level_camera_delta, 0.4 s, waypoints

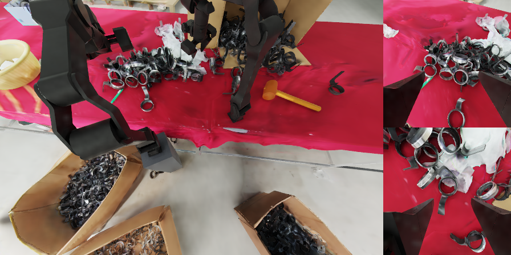R 31 378 594, -5 98 17, 71 -8 70, 60. L -320 276 452, -28 66 70, 93 0 37, 86. Camera 546, 0 92 40, 100 0 0

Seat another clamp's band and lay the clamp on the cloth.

R585531586481570499490 L500500500500500500500
